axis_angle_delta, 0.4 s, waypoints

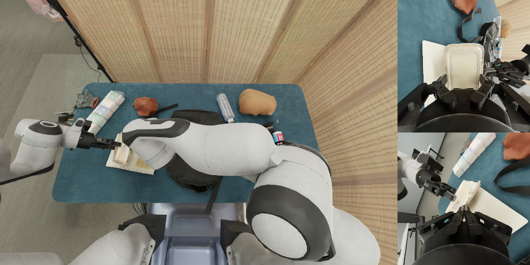R 405 301 120, -3 77 -64, 51 -54 -67, 1. L 404 396 86, 4 -75 -66, 1 -66 75, 85. Camera 224 -11 835, 36 2 -93, 8 -100 1

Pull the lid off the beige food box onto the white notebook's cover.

right position: 0.3 1.0 -1.1; rotation: -0.70 -0.66 0.29 0.9; gripper: 0.0
left position: 0.0 0.4 -0.7; rotation: 0.79 0.38 0.48 1.2
